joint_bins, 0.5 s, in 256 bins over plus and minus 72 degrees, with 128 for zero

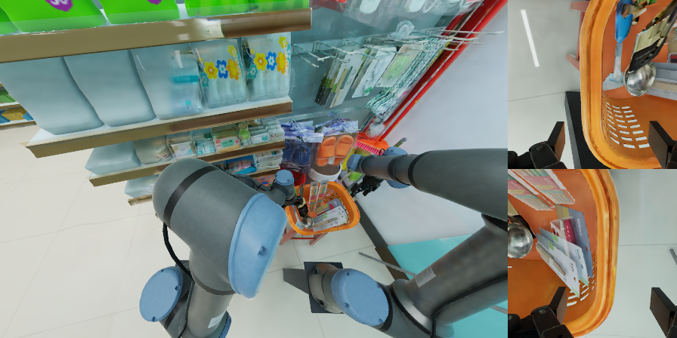R joints -111 -119 -110 -54 89 -31, 412 -589 811, -23 6 -97, 15 -98 -10, 75. L joints -123 -123 -117 -28 74 -42, 337 -186 788, -11 -25 -96, 15 -96 24, 75. Camera 67 11 1597, 56 2 -83, 1 -100 -1

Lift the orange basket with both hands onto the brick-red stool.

128 132 129 123 128 128 254 128 132 128 123 128 128 255
